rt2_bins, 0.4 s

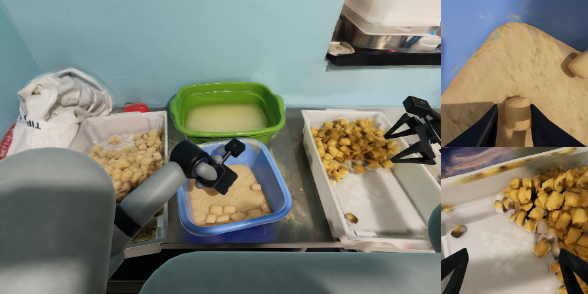R 466 -396 179, 19 58 -80, 95 -31 0, 89. L 454 37 43, 39 -36 -85, -69 -73 -1, 31. Base. Camera 62 59 585, 70 0 -71, 0 -100 1

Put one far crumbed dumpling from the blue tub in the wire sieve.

0 128 128 128 128 128 128 2 129 126 127 127 128 127 207 128 128 128
